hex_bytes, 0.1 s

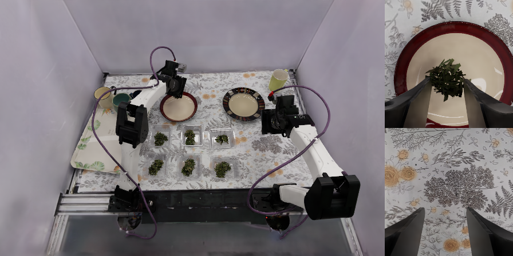R 316 801 468, -2 82 57, 100 -1 5, 50. L -98 851 715, 21 79 58, 94 0 -35, 37. Camera 944, -2 86 51, 100 2 0

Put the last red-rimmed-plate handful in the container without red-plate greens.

8008008008008008006397A78867B57F57B77F8987
